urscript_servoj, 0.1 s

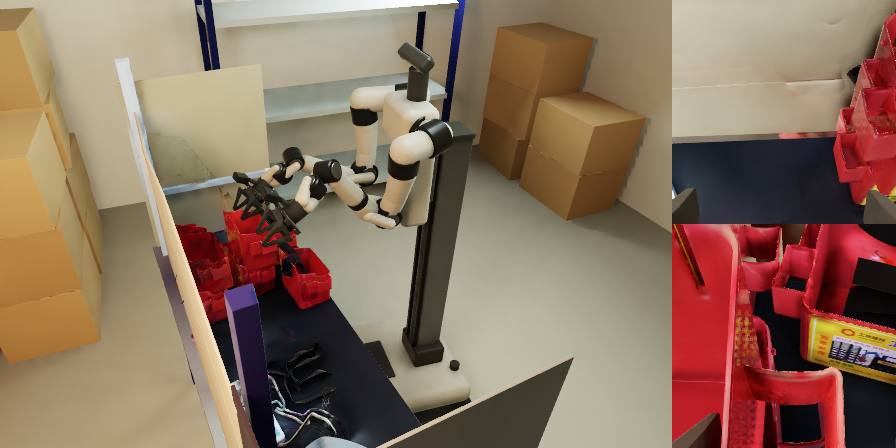R joints 10 1 -13 -129 -18 67 -18, 580 -95 228, 76 22 -62, 29 -96 1, 63. L joints 12 -15 -9 -149 -65 80 -43, 541 231 347, 84 12 -53, 13 -99 -1, 59. Torso joints 709. Base. Camera 629 1318 1124, -21 -80 -56, -97 26 0
servoj([0.1724, 0.0260, -0.2248, -2.2534, -0.3101, 1.1666, -0.3200]) # right
rq_move(78) # right
servoj([0.2086, -0.2546, -0.1635, -2.5955, -1.1268, 1.3983, -0.7578]) # left
rq_move(86) # left
set_torso([0.709])
set_base([0.000, 0.000, 0.0000])

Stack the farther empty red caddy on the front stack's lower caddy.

servoj([0.1977, 0.0406, -0.2284, -2.3334, -0.3069, 1.1895, -0.3253]) # right
rq_move(73) # right
rq_move(85) # left
set_base([0.000, 0.000, -0.0001])
